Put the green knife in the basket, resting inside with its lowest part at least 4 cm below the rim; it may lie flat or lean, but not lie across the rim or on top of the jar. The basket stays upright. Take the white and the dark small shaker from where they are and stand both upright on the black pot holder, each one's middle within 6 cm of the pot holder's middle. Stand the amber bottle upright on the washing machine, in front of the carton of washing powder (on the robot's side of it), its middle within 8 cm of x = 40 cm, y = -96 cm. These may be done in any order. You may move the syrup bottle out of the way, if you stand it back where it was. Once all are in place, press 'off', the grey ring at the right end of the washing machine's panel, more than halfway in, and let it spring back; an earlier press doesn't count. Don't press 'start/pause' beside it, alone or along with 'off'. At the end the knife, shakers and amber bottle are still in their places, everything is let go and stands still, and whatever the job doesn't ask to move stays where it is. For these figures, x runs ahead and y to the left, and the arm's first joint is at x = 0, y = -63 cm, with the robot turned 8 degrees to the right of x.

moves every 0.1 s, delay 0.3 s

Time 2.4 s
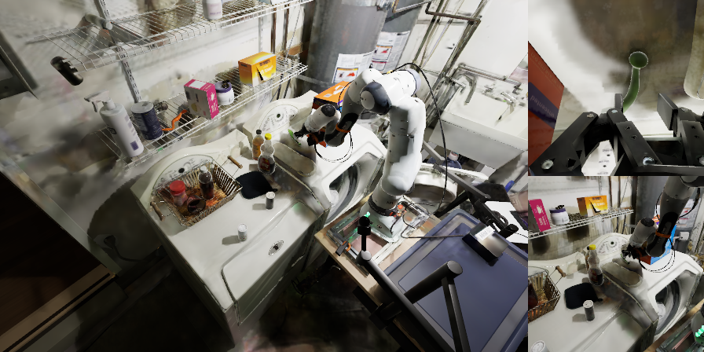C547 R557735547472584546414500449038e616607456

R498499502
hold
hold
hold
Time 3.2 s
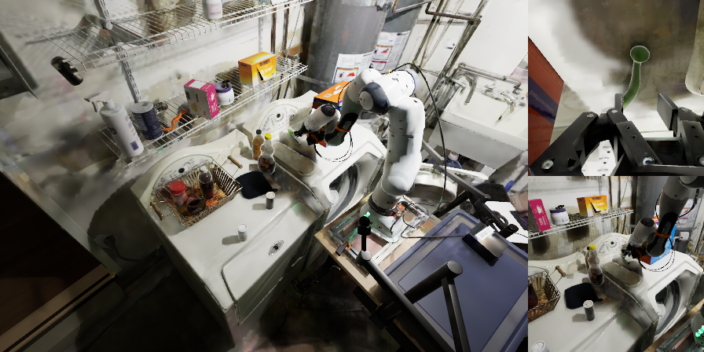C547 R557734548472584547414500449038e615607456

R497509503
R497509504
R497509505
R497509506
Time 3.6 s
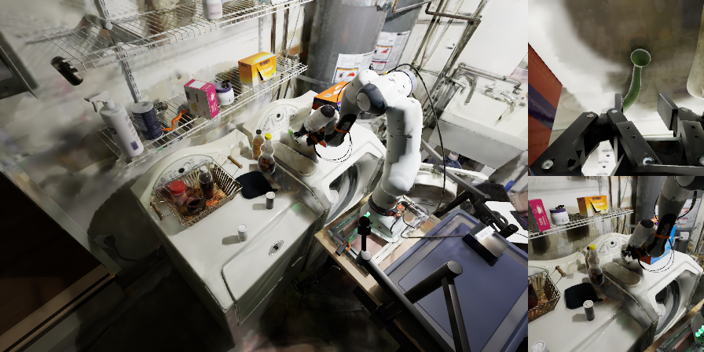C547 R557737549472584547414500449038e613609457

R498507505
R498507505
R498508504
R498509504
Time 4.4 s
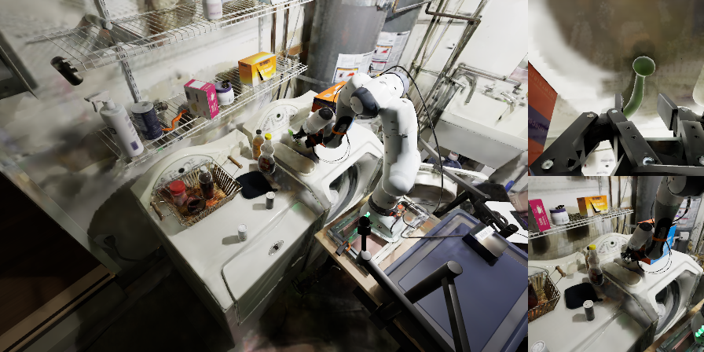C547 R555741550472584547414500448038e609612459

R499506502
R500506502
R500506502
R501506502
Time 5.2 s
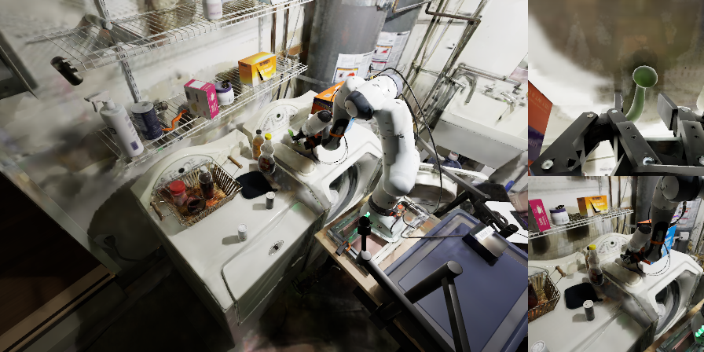C547 R555745551471584547414499448038e605615460

hold
hold
hold
hold
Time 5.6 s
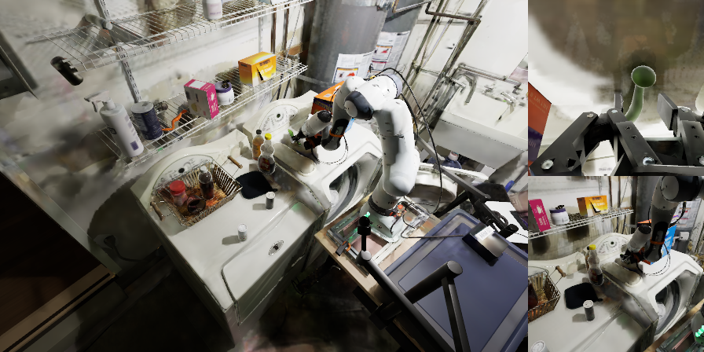C547 R554744551471583547414499449038e605615460

R501501498
R502501498
R502501498
R503501498
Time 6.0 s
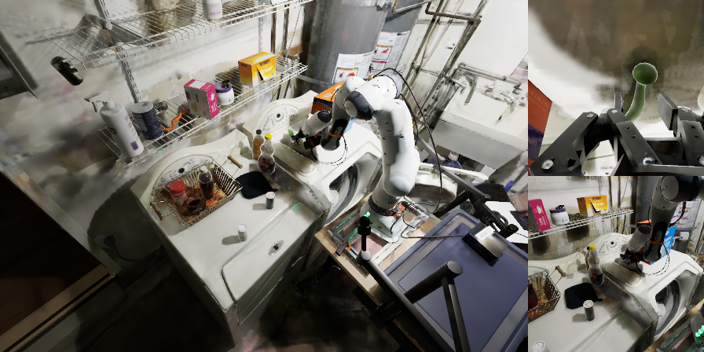C547 R554744551471583547414499449038e605615460

R503500498
R503500499
R503500499
R503499499499500500462
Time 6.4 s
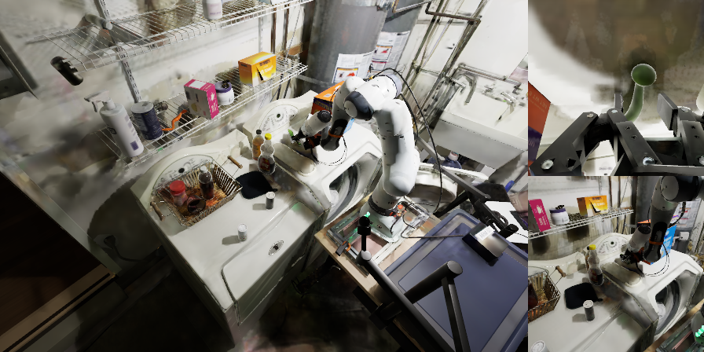C547 R554745551471583547414500449038e605615460

R503499499499500500462
R502499498499500500464
R500500497500499500474
R499500496500499500483
R498500496500499500487
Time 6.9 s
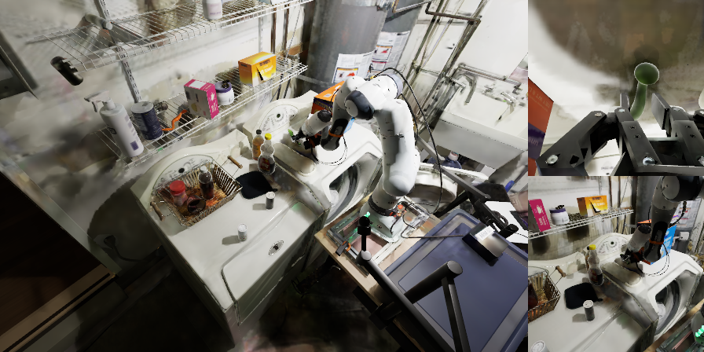C547 R555744552472583547414499449017e606615460

R498493496500499500487
R498486496500499500487
R493467490
R489449486
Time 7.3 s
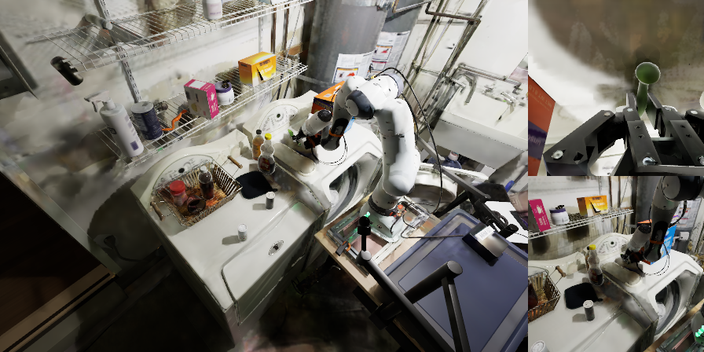C547 R555744551472584547414499449013e607614460

R480431474500501500490
R474419463500501499490
R469414452499501496490
R468415446498501495490
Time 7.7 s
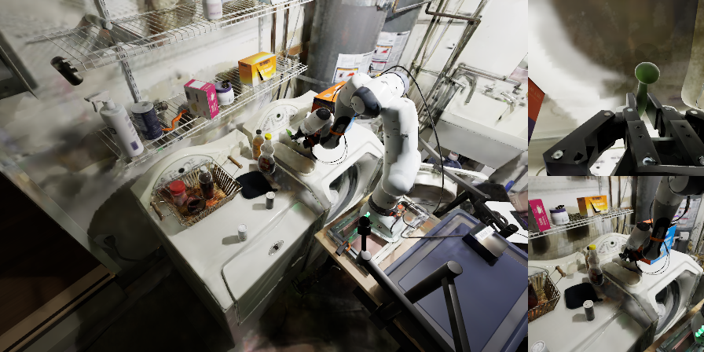C547 R550737547472584546415500448013e613609455

R467420442497500494490
R467425442497500493490
R465429444496499493490
R460430446496499494490
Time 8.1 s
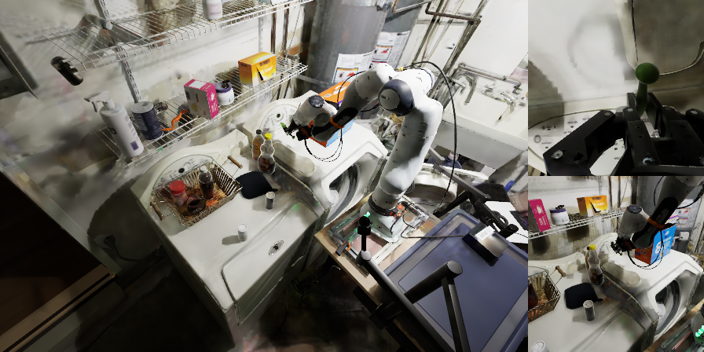C547 R538713531477587544415504447013e627599442

R453431448497498495490
R448433448497497495490
R443440446497496495490
R439446444496496495490
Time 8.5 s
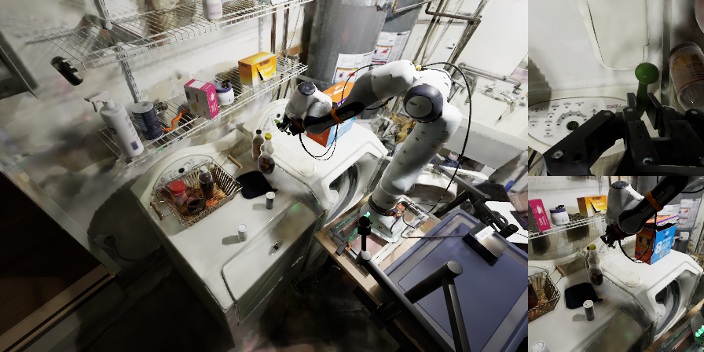C547 R528693511484590541417510445013e634595430

R432463442496495495490
R425478441495496495490
R419502442495496495490
R414519444495496495490
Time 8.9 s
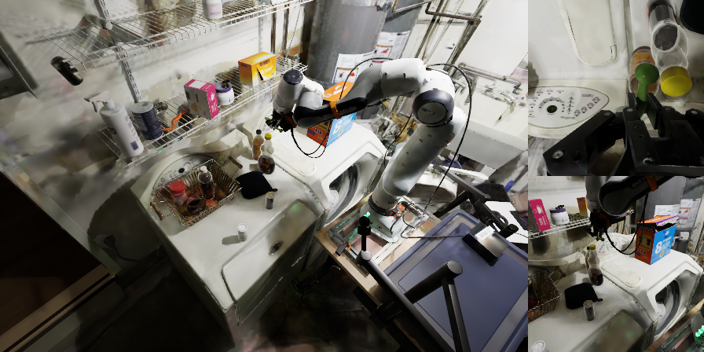C547 R513675488489592538423516438013e631596426

R413534447495495494490
R413541451497495494490
R414548454498494495490
R414552455498493496490
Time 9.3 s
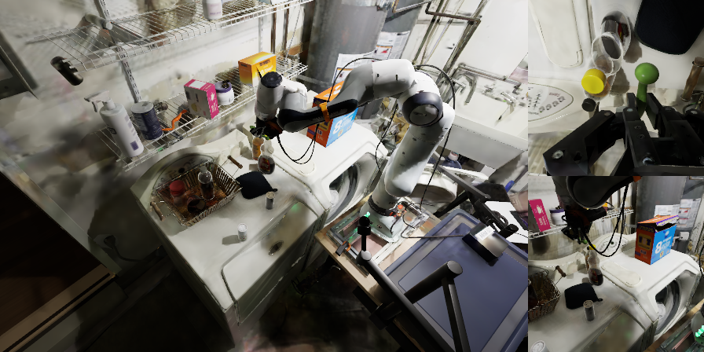C547 R495679467493594534431520430013e617600429

R418557457498492497490
R421560459499491497490
R430564467499493499490
R438566473500494500490
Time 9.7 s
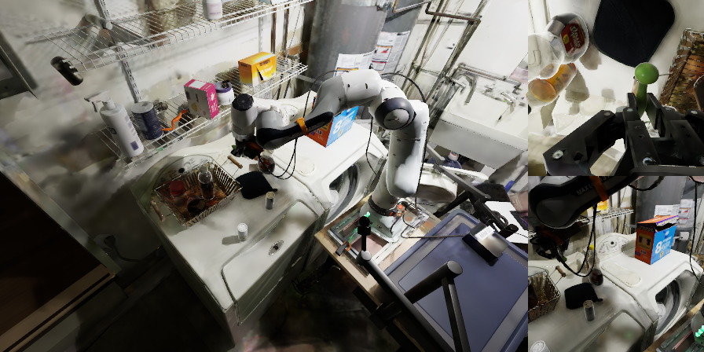C547 R478692452495595532440523423013e601609431

R451566484500497501490
R459565491
R466560498500501504490
R471555503500502505490
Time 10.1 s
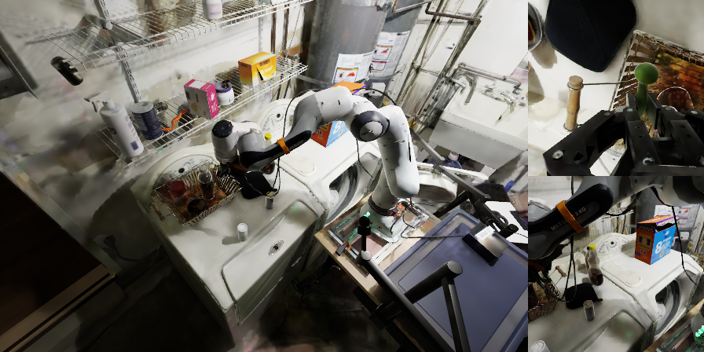C547 R465710440496595531449525418013e585621431

R475546505500503505490
R478539506501503505490
R480530505501503505490
R481525504501503505490
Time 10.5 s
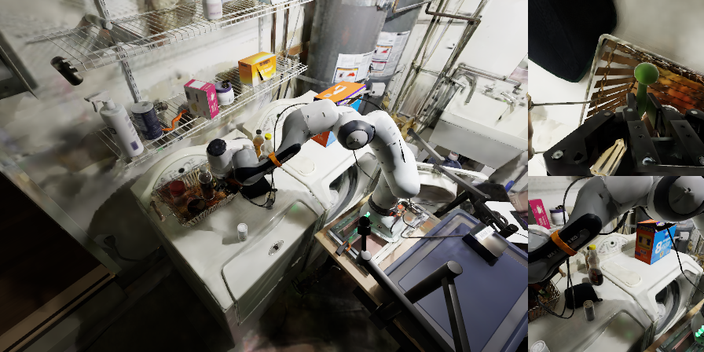C547 R462726438497595530451525417013e578629431

R482521503501503505490
R483518502501503505490
R484517501500503505490
R485517501500503505490
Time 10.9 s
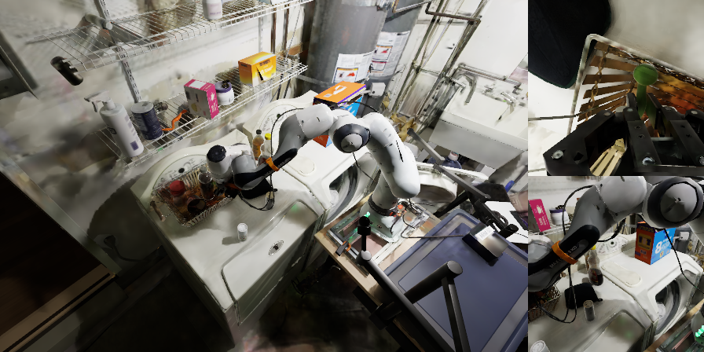C547 R461732439497595531451525417013e576632432

R486516501500503505490
R486515501500503504490
R487514501500503504490
R487513501500503504490
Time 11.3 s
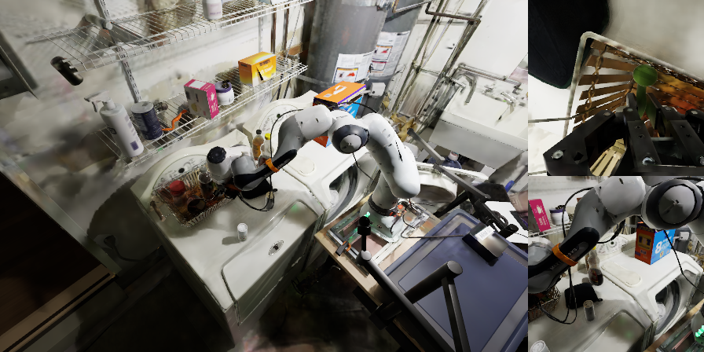C547 R460733439496595531451525416013e576633432

R487513501500503504490
R487513501500503504490
R488511501501503504490
R490508501501502503490
R494504501
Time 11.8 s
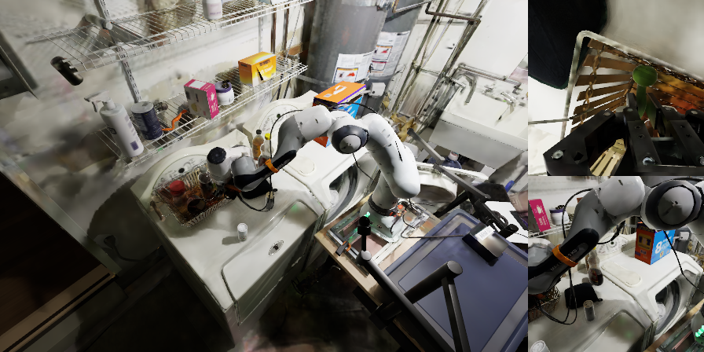C547 R459735439495595530450524417013e575634432

R497502501
R499501502
R500501502
R501501502
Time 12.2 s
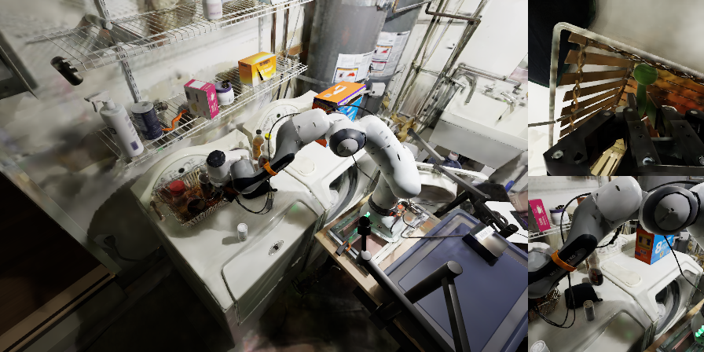C547 R457736439494595531447524418013e574636431

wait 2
R501500501500500499514
R501500501500500499513
R501499501500500499513
R501497501500500500505
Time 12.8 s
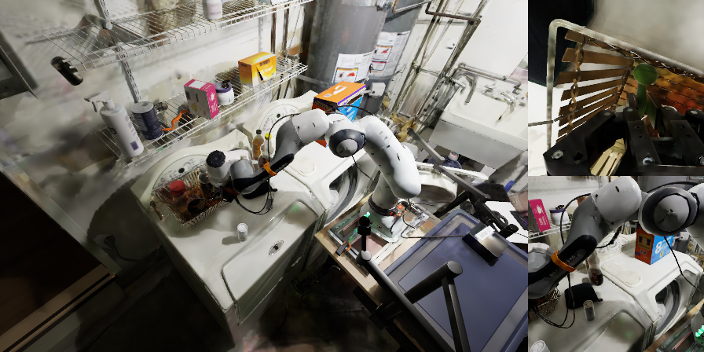C547 R456737439493595531447523418013e574636431

R500494501
R500493500
R500487500
R501481499
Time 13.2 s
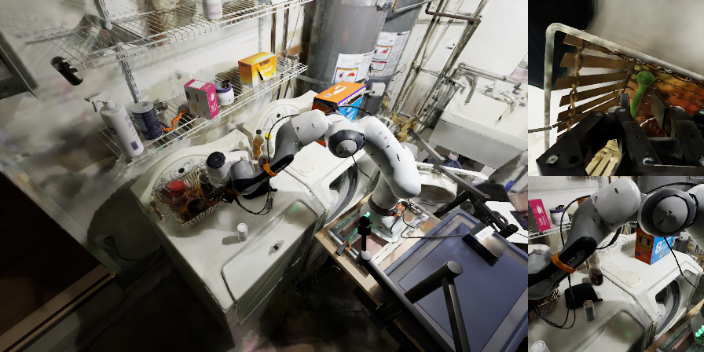C547 R457738440494595531447524418026e574637431

R504463497
R508448494
R519442481499499499500
R529442468497498499500
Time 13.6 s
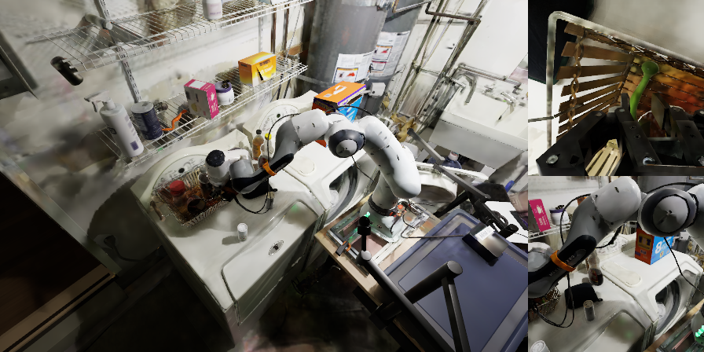C547 R455734440492595532447523418026e575635431

R545450447495496502500
R559458433495495503500
R569467423494494506500
R574474419493494508500
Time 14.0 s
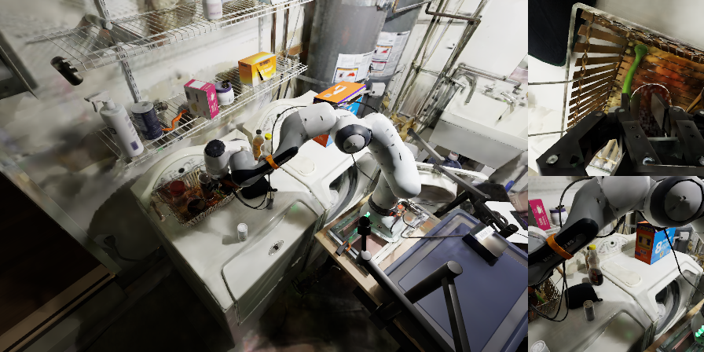C547 R455718433488595530448520417026e580627429

R576484419493495509500
R577492420493495510500
R572501428494497509500
R567507436495498507500
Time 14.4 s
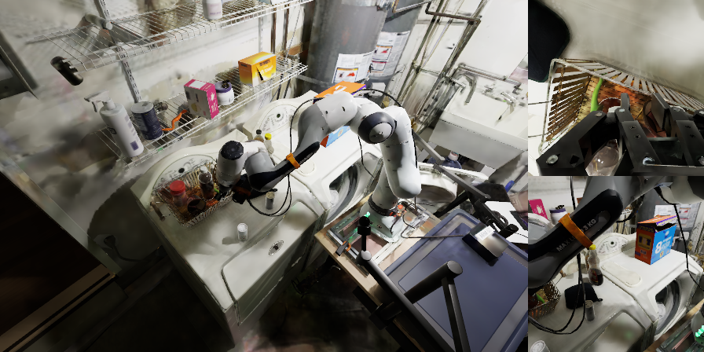C547 R468708407479595521455510411026e593614424

R553513454497500505500
R539516468498501503500
R523518486
R511518497
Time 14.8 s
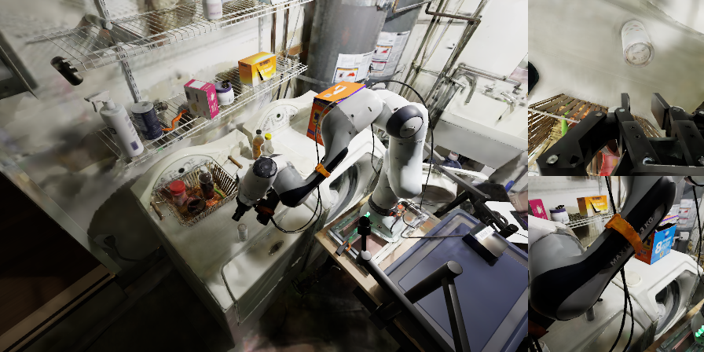C547 R484709384470594515459501409026e604606420

R505513503
R503508503
R503505502
R503503501
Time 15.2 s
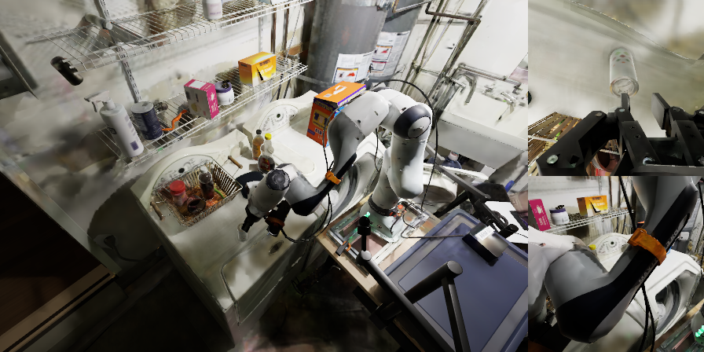C547 R489714380470594514459501409026e606604418

R504503500
R504503500
R504503501
R503501501
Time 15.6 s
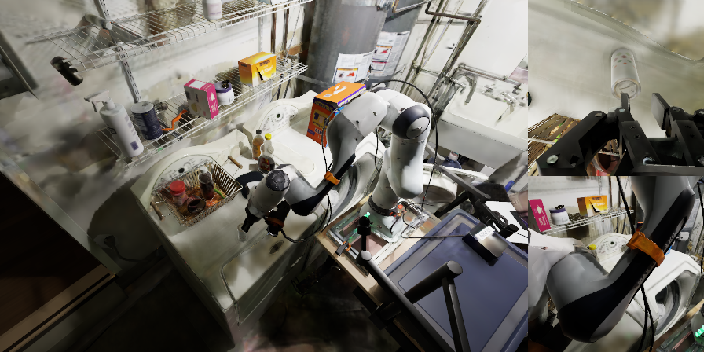C547 R489714380469594514459500409026e606605418

R502499501
R502498501
R501497501
R501497501
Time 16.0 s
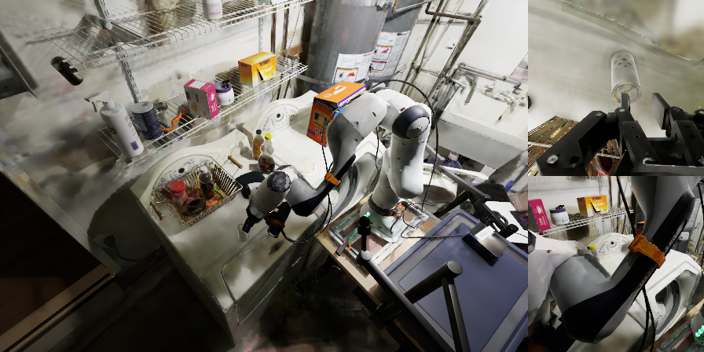C547 R489716380469594514458500409026e606605418

R501498500
R502498500
hold
hold
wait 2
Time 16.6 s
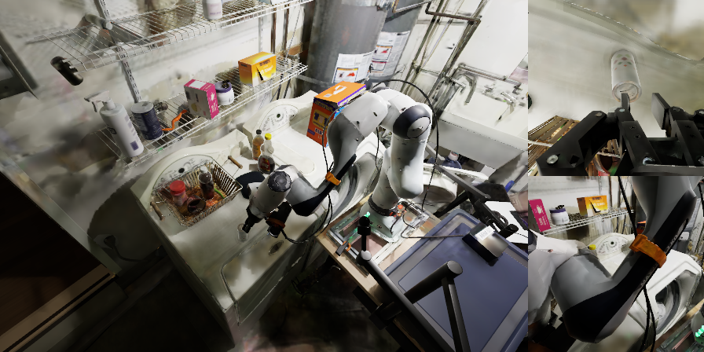C547 R490715380469594514458500409026e606604418

hold
R498507503500500500540
R496513505500500500540
R492525508500500500540
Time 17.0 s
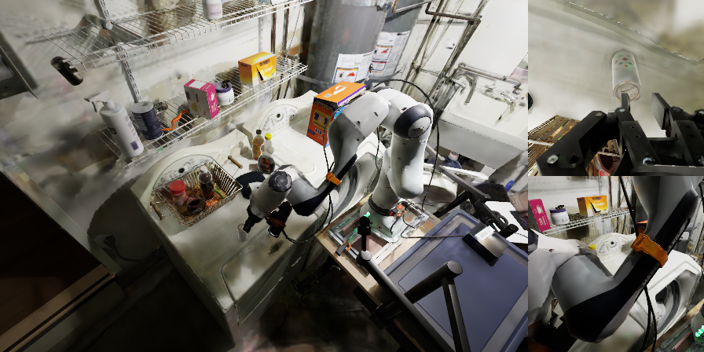C547 R490715381469594514458500409026e606604418

R488535509499500500538
R485542507499499499529
R483545505498499499520
R483540502498499499512
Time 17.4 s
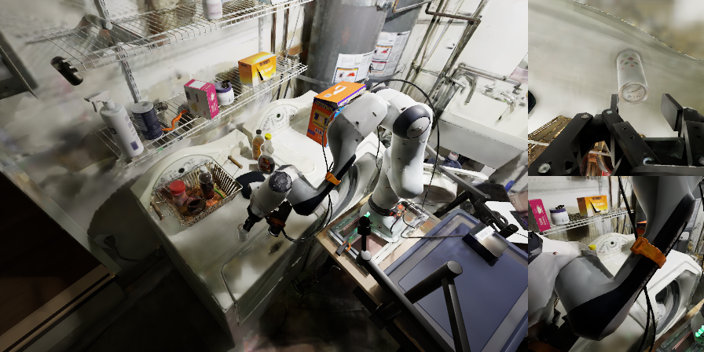C547 R489718384468593516457501410055e605605419

R483534499
R483524497
R484517495
R486510495
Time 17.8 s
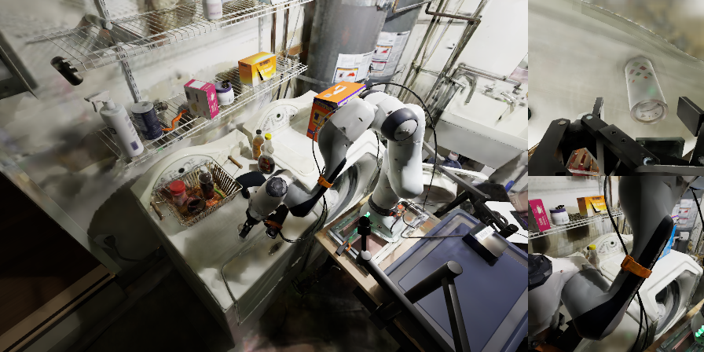C547 R488730387469594515458501409075e599608420

R487507495
R488505495
R489505495
R489505495
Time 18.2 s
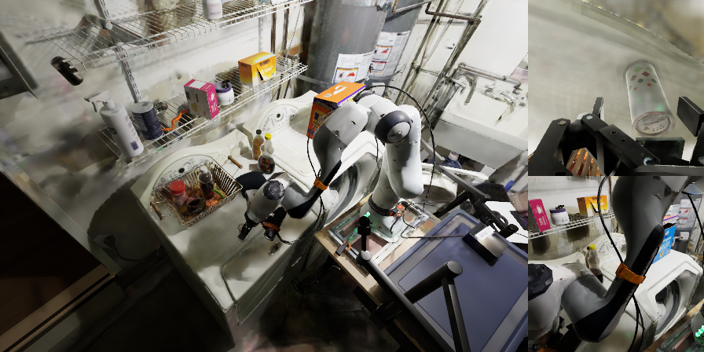C547 R487733387469594515458501409075e596610420

R490506496
R491506496
R493505498
R496503499
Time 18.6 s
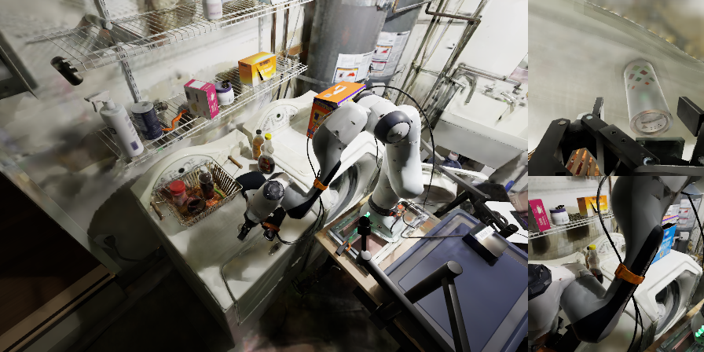C547 R486733386469594515458500409075e596611420

R498500499
hold
R501498500
R502498501
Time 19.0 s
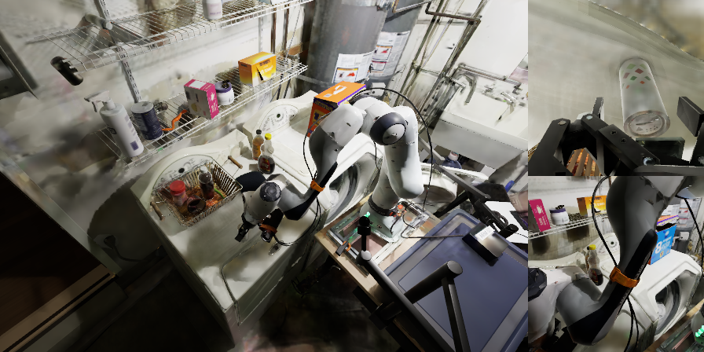C547 R484734386469594514458500409075e594612420

R502498501
R503498501
R502498501
R503498501
R503498501
R503498501
R503498501
R503499501
R503499501
R503500501
R503500501
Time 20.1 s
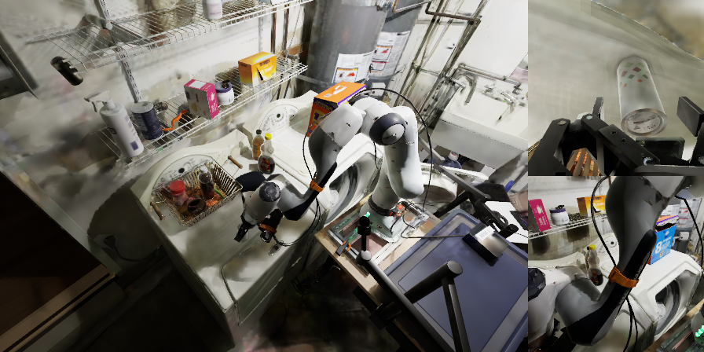C547 R483734385469594514458499409075e593613420

R503500501
R502500501
hold
hold
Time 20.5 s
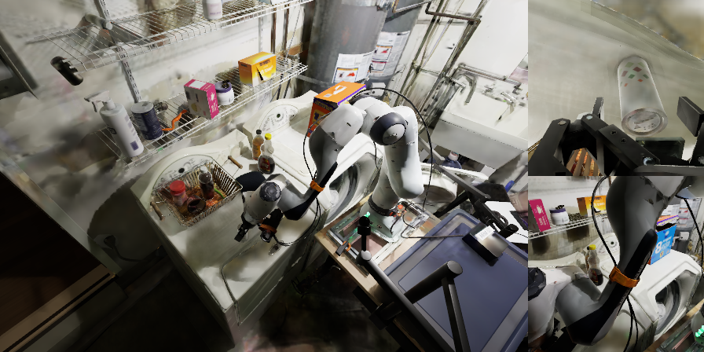C547 R484734386469594514458500409075e594612420

hold
hold
R500500501500501500460
R500500501500501500460
R500500501500501500460
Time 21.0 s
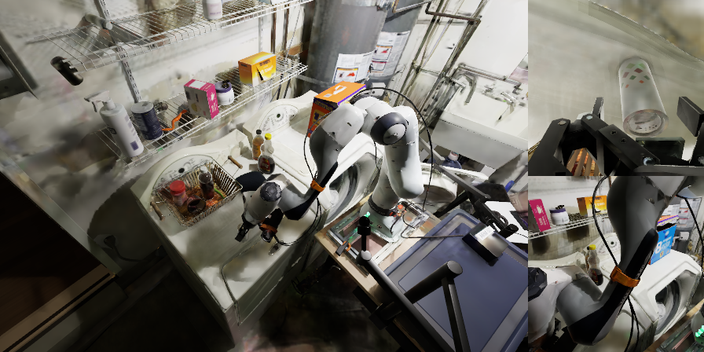C547 R484734386469594514458500409075e594612420

R500500501500500500460
R500500501500500500460
R500500501500500500460
R500493501500500500460
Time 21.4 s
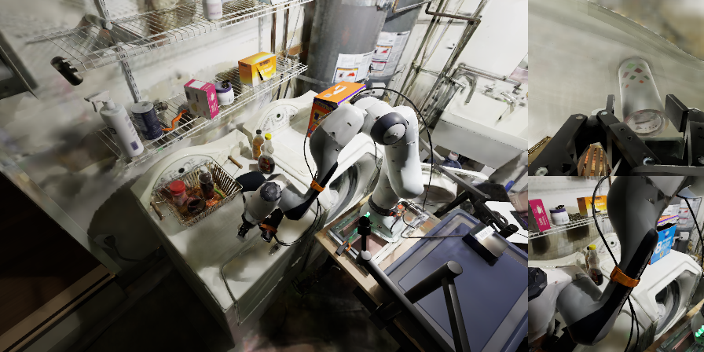C547 R484734386469594514458500409044e594612420

R500487501500500500460
R501476508500501500460
R502467515
R507464535500502500490
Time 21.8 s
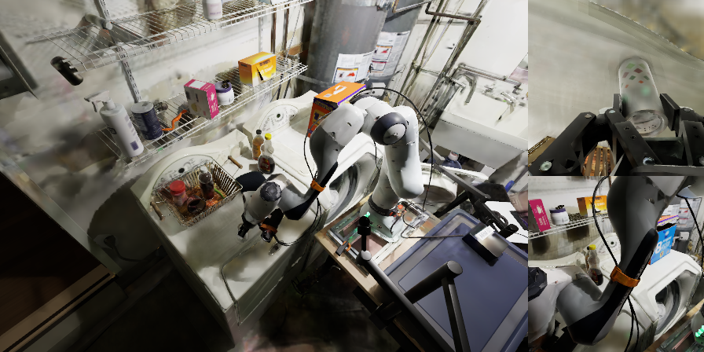C547 R484733386469594514458500409042e595611420

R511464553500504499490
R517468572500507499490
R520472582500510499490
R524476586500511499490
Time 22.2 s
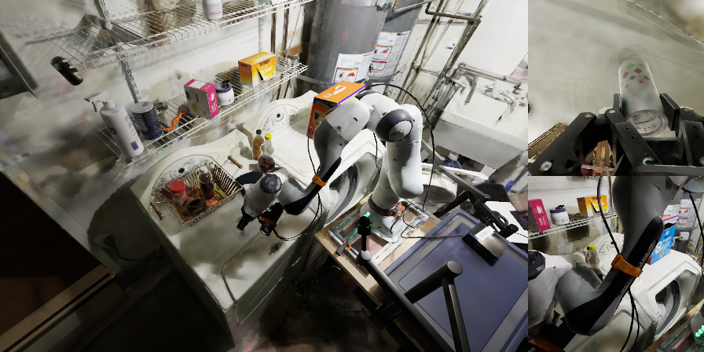C547 R484725394469594516454500411042e600608422

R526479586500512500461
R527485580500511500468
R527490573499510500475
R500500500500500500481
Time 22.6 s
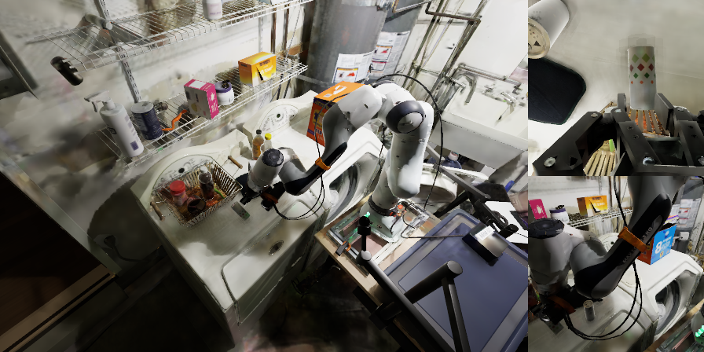C547 R489717420472594520442500418025e609603425

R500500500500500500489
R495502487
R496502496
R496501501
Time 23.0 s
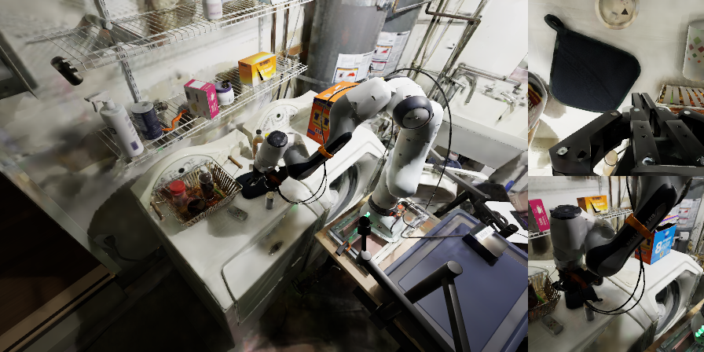C547 R494715434474594523436502423000e615600427

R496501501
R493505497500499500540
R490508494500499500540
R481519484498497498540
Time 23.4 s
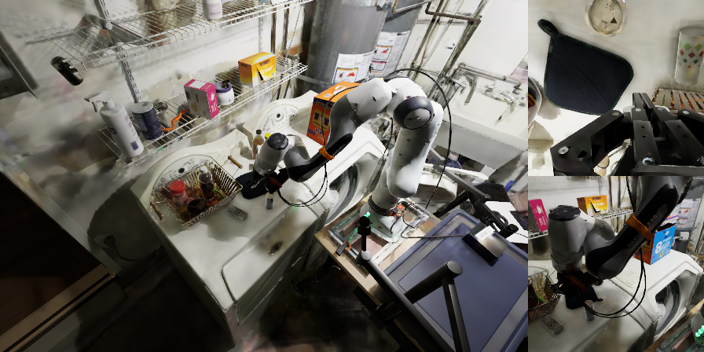C547 R494715433474594523436502423000e615600426

R472527475495495496540
R462536466493492493540
R456541461491490490540
R455543461490489489534
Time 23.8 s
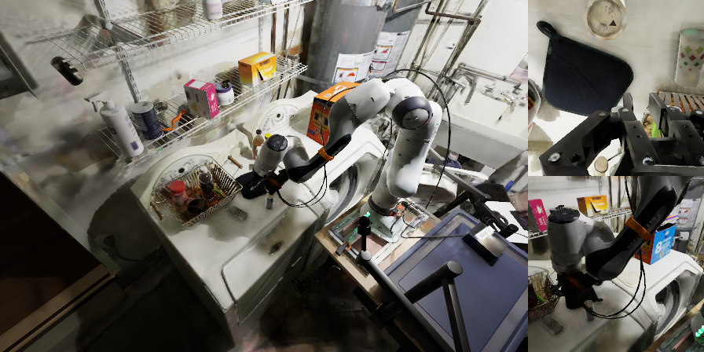C547 R492719430476595521438502422034e610603428

R455543462490490489525
R460542469492491491516
R466541474493492492508
R473539482495495495500
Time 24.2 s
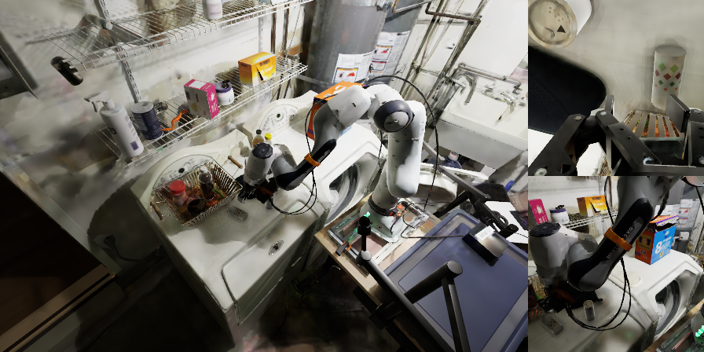C547 R485729422482597514444502417064e599609430

R479536487496496497500
R484530492497497498500
R486525495498498499500
R487518497
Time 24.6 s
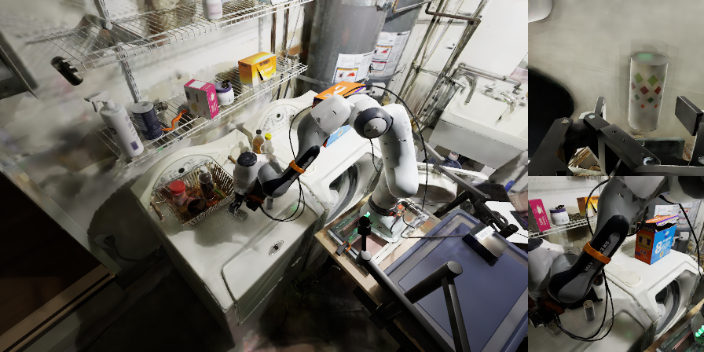C547 R478740417488599508448501415072e589618432

R488513497
R489509497
R489506497500497502500
R490504497500497502500
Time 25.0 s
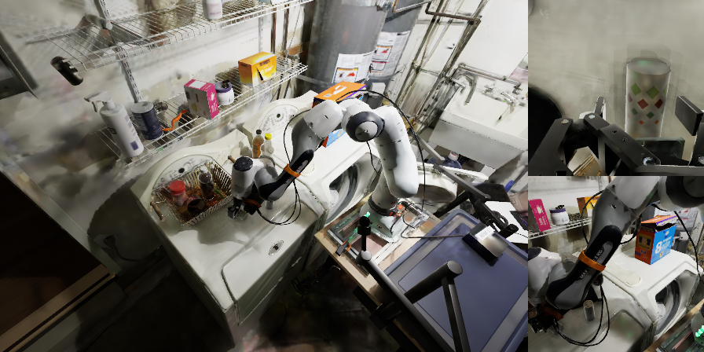C547 R478745417490599507448501415072e585622433

R490504497500497502500
R490504497500497502500
R490504498500497502500
R491504498
R493504498
